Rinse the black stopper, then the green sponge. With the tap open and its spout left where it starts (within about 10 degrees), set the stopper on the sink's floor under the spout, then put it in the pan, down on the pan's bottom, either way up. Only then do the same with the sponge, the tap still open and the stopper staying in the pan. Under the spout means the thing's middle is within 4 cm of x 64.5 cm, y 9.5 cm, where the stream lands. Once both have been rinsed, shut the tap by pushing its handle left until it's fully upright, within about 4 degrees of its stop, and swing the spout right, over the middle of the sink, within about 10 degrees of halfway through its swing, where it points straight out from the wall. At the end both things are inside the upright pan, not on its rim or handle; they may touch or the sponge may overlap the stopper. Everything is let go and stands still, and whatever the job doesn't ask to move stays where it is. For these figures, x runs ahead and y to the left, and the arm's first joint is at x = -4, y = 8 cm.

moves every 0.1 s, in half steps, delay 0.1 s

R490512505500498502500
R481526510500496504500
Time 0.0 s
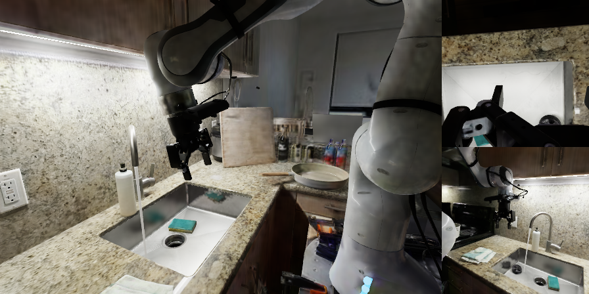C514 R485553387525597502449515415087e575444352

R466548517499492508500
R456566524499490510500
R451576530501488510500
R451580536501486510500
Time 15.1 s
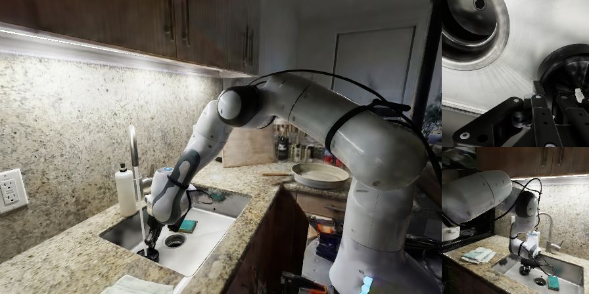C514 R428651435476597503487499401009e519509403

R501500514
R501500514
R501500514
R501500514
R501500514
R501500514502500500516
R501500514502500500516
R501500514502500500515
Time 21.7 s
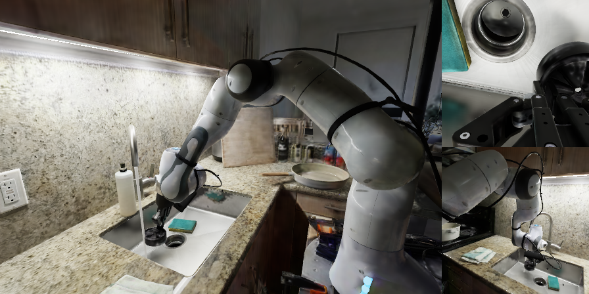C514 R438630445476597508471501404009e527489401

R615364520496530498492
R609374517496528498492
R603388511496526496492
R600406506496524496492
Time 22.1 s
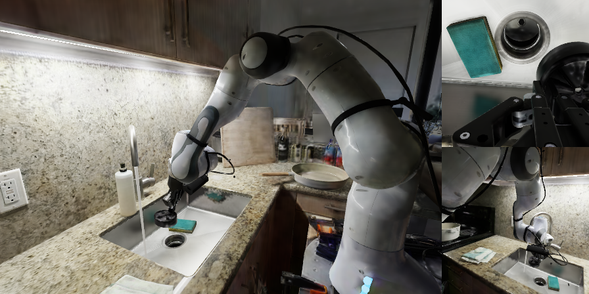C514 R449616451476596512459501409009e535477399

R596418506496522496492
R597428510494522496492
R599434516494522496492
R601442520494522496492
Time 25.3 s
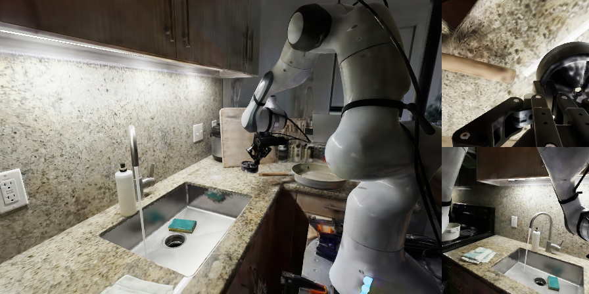C514 R546586511494597526404502472009e569460400

R573488542494518503492
R575490540494518503492
R575490538494520503492
R575490534496520504492
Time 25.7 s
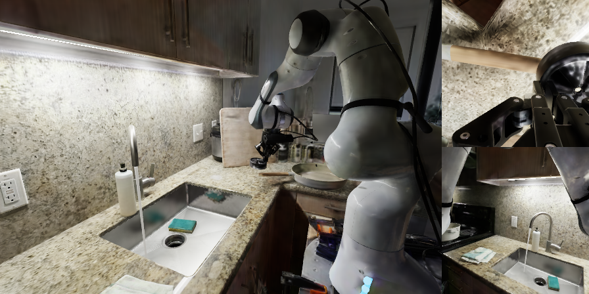C514 R560584519497597526401502483009e571461403

R576490532496520504492
R576490528494520503492
R570492524494518503492
R553492518494514503492
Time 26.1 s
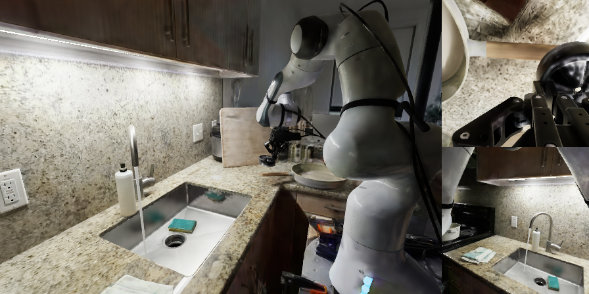C514 R573583524500596526400502493009e574463405

R541494513496512506492
R531496511496510506492
R528496506494508505492
R526496504494508503492
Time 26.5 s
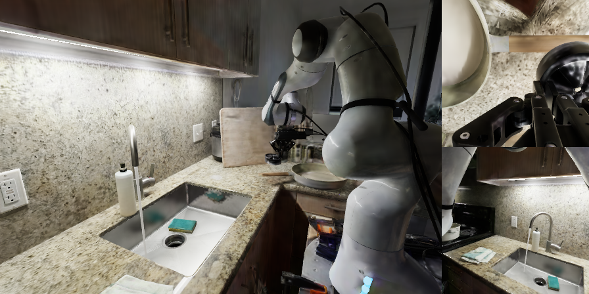C514 R579582527501596527400502498009e575464406

R522496504494506503492
R514498501496504504492
R512498501496504506492
R512498499496504506492
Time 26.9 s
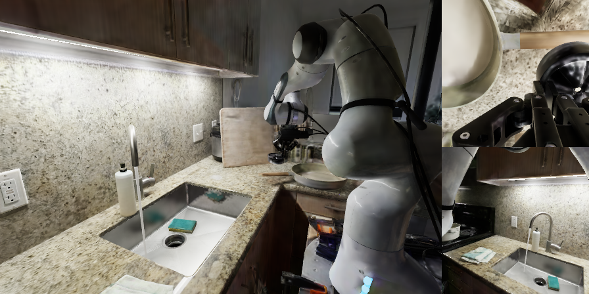C514 R583582528502596526400502501009e576465407

R514496499496504506492
R512496499494504503492
R506498497494504503492
R500498496494502503492
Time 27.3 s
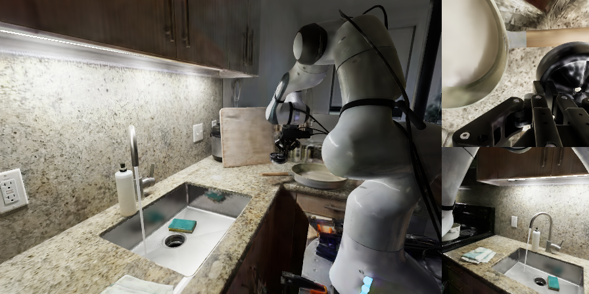C514 R586582529502596526400502503009e577465408

R496498496496502504492
R497498494496500504492
R497498494496500504492
R497498494496500504492
R497498494496500504492
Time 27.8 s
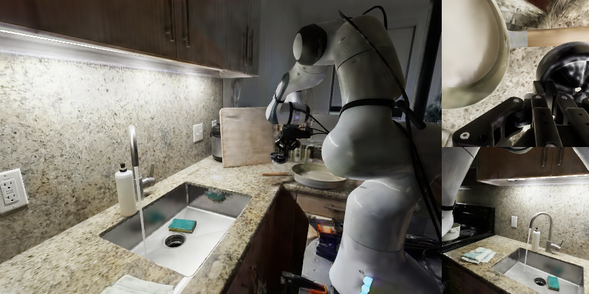C514 R586582529502597526400501504009e577465408

R498498496
R498498498
hold
hold
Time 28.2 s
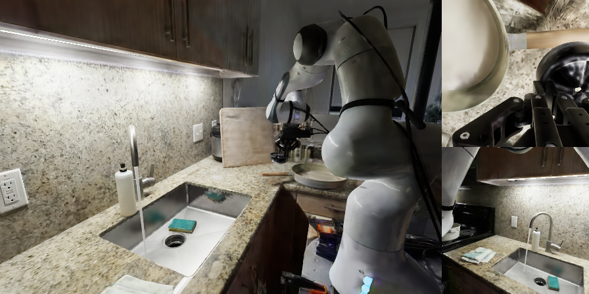C514 R586582528502597524400500505009e577465408

hold
hold
hold
hold
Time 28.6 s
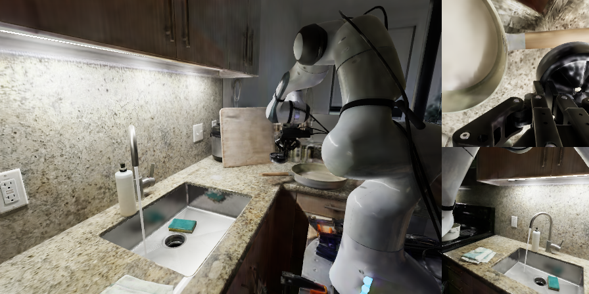C514 R586582528501597524400500504009e577465408

hold
R516502497
R532504497
R559508495
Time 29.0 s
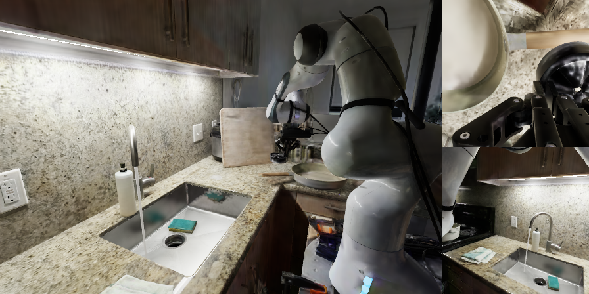C514 R587582528501597524400500504009e578465408

R579512493
R589516491
R591518492
R589520493
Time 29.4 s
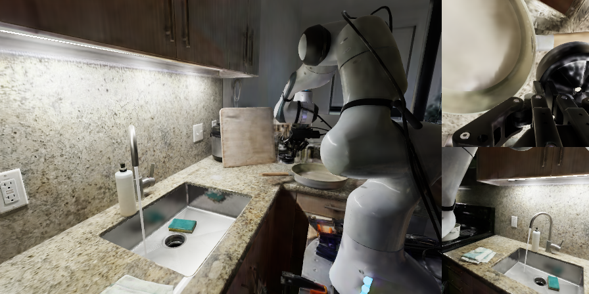C514 R599582528501597524400500504009e581465409

R587520495
R586520499
R586520501
R586526505
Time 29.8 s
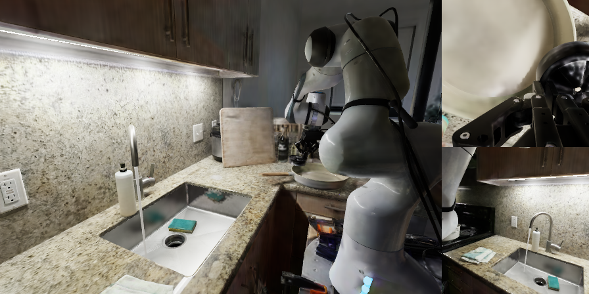C514 R615585525501597523400500504009e587467410

R584534505
R570554508
R555572509
R533560513
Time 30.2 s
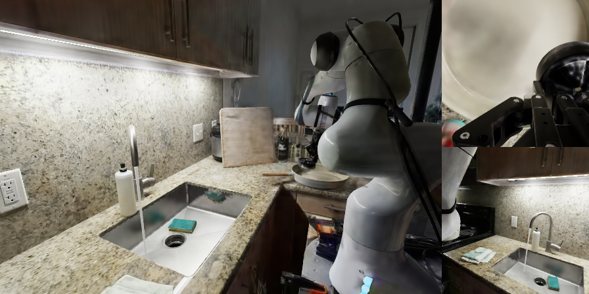C514 R625589524500597523400499504009e592469411

R517562515
R506558519
R504556518
R505544516
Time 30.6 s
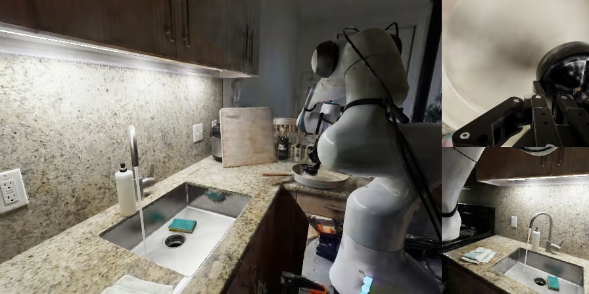C514 R628598524499598522400499504009e594474415

R509540515
R509532513
R509530513
R507526513
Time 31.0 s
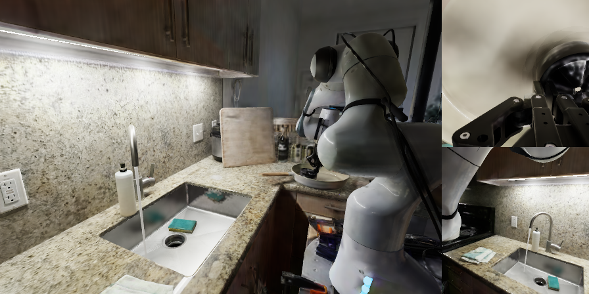C514 R628604524500598522400499504009e595477417

R507526513
R505524512
R507526511
R507522511
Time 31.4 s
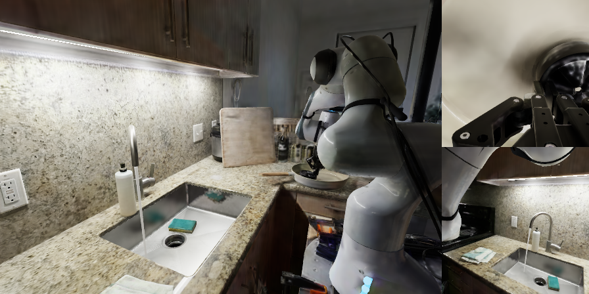C514 R628607524499598522400499504009e595478419

R507516511
R507510511
R507506511
R505504510
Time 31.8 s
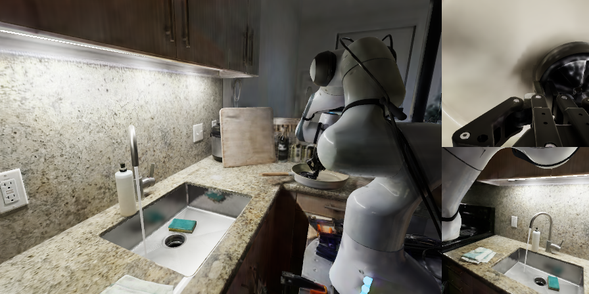C514 R628608524500597522400499504009e595479419

R503506508504500498516
R502506504502500498516
R502504502500500500515
R502502500500500500506
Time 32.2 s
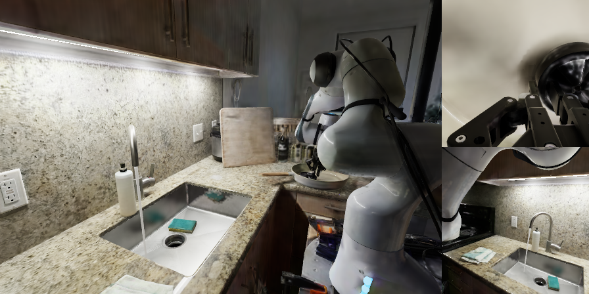C514 R628609526501597524400500504022e596480420

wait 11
R498482498
R498464498
R494430498
R487402493498496500500
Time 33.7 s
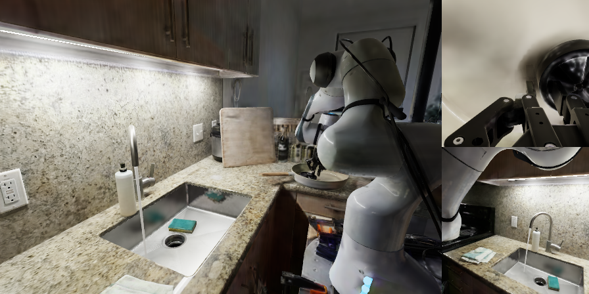C514 R629608526501597525400500504024e595480419

R461400481496490500500
R441408467494484500500
R419438455494480498500
R408462446492478497500
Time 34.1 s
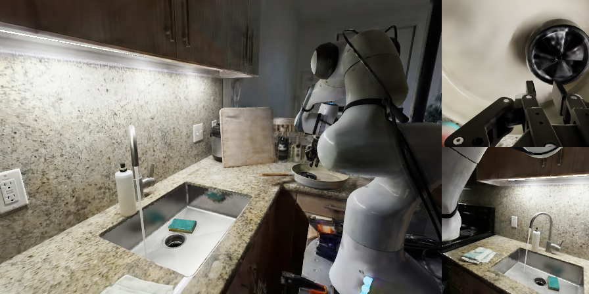C514 R624595528499596527400499499024e594474415

R402482442492476495500
R404492442492476495500
R406496444494478496500
R410498448497478494500
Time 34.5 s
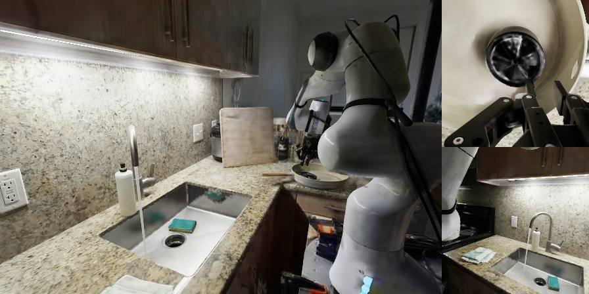C514 R609593524495597524401498488024e589469412

R412498451499478494540
R414498451499478494540
R414498453499478494540
R416496453500480494540
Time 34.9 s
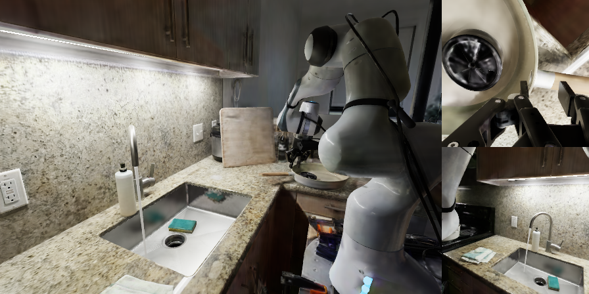C514 R593595519493597522403498475047e585466409

R415496455500480494540
R415496455500478494530
R415496455499478494521
R417496457500478494511
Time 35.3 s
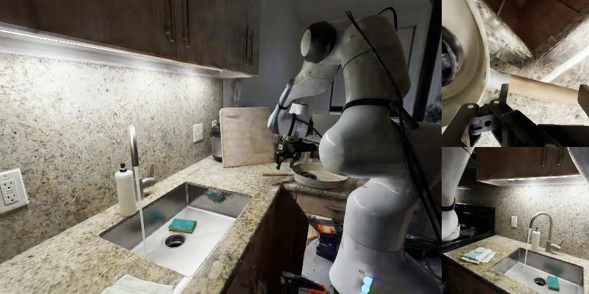C514 R580597515491597521406498467081e582465408

R417496457500480494500
R417496457500480494500
R417498457500478494500
R417496459500478494500
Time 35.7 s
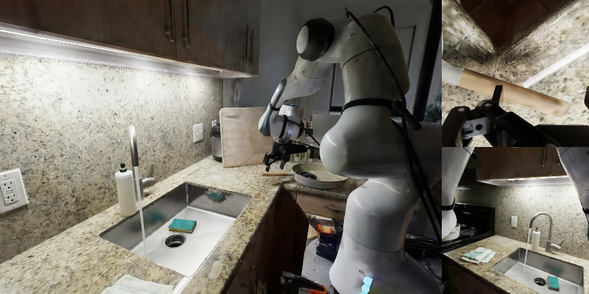C514 R565598511489597520410499457087e578464407

R419498461500478494500
R419498461500480494500
R419498461500480494500
R419498461500480494500
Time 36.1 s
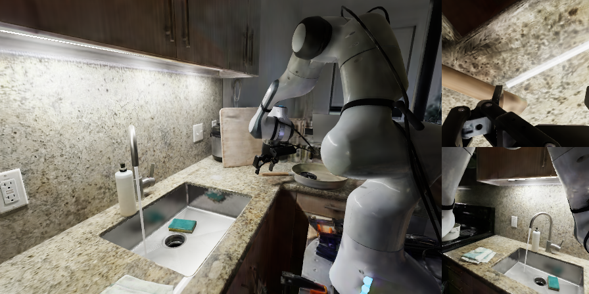C514 R551600507487598518415499447087e574464406

R419498463502480494500
R419500465502480494500
R419502465502480494500
R418504467500482494500
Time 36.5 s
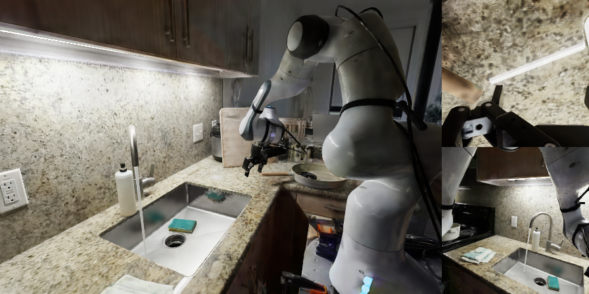C514 R535600502486598516423499436087e569464406

R418506469500482496500
R418510471500482496500
R418512473500484496500
R416512477500482494500
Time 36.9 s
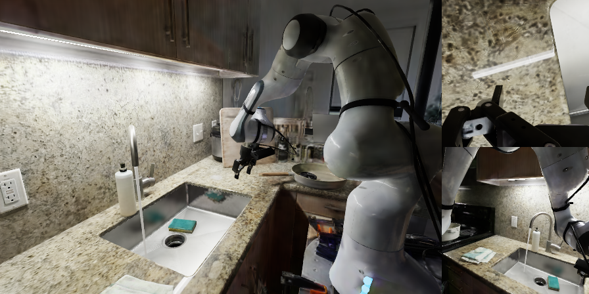C514 R522601497484598514430499428087e565465405

R413514481500484494500
R411514481500484496500
R411516481500484496500
R413518483500484496500
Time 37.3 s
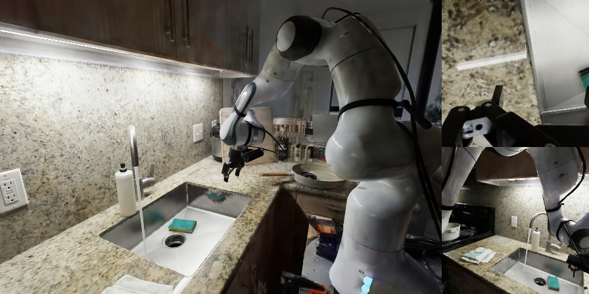C514 R509602493483598513438500422087e561466405

R413522483499484494500
R415528483499484494500
R415536483499484494500
R417542483499484494500
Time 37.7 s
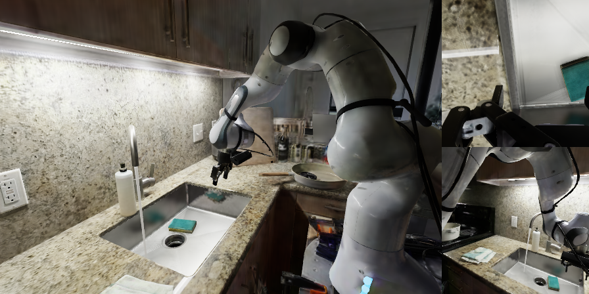C514 R495605490482598512447500415087e556470407

R421548483499484494500
R423554486499482494500
R427560486499482494500
R429564488499482494500
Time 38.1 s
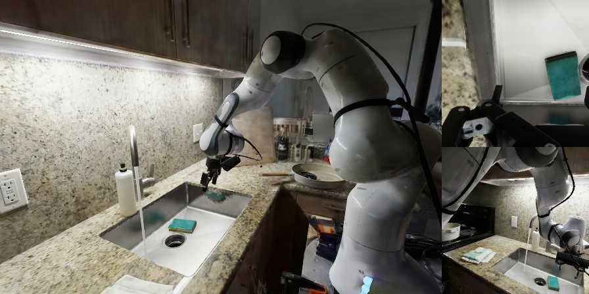C514 R483612486481598510456500410087e550475410

R431568490499482494500
R431570490499480494500
R431570490499478494500
R431570490500478494500
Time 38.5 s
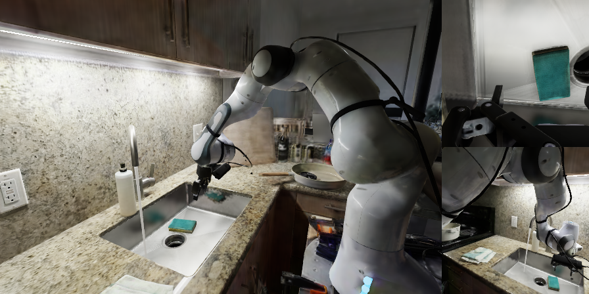C514 R470622483481598507465499406087e544485413

R432570492500478494500
R436566493501480492500
R452552496501484492500
R458544499500486494500
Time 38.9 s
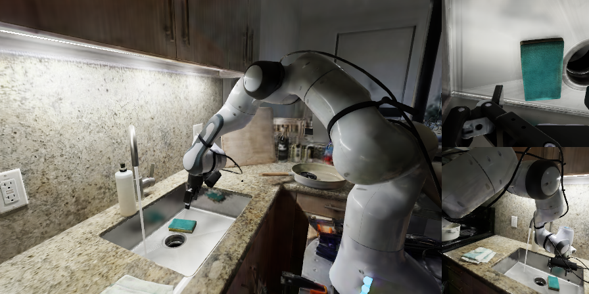C514 R462630480480598505473499404087e540493415

R466538501500486494500
R472534502500488494500
R476530502500490494500
R480526500503490492500
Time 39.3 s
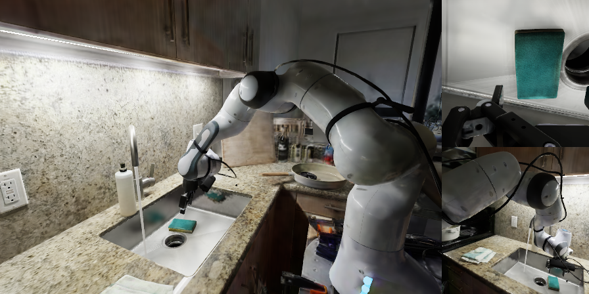C514 R456635480480598503478499402087e537499416

R486520499503492492500
R488518499503492492500
R490518499501494492500
R490518499501494492500
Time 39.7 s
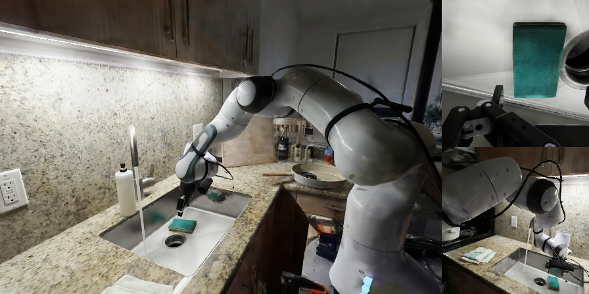C514 R453638479480598503481499402087e535503416

R490518499501494492500
R494516498502494494500
R498512498502494494500
R500508500502496494500
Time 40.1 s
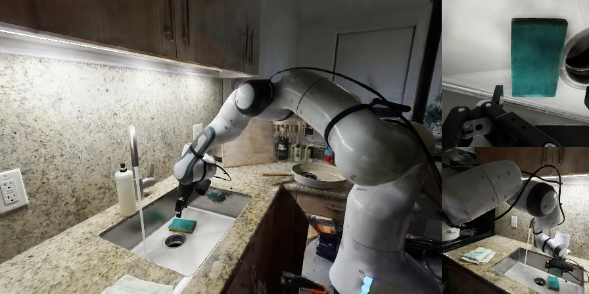C514 R452639479480598502482499402087e534505416

R502506500502496494500
R502504500502496494500
R502506500502496494500
R502506498500498494500
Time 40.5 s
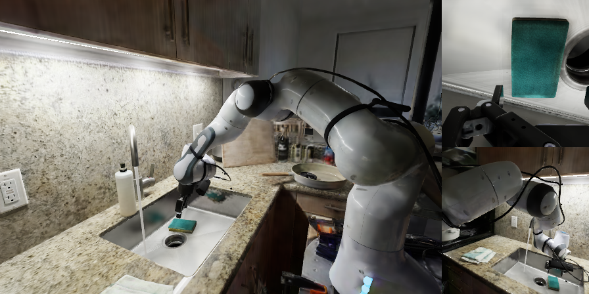C514 R451639479481598503484499401087e534505416

R502504500
hold
R504500502
R504500502
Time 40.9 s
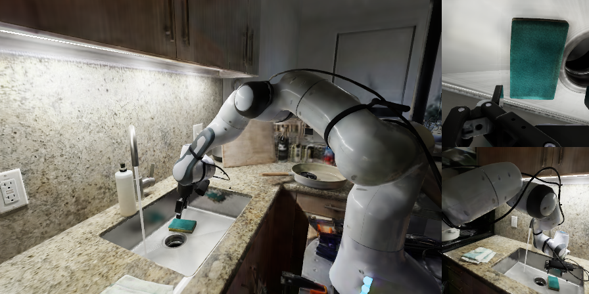C514 R451640479482598502486500401087e533506416

hold
hold
hold
hold
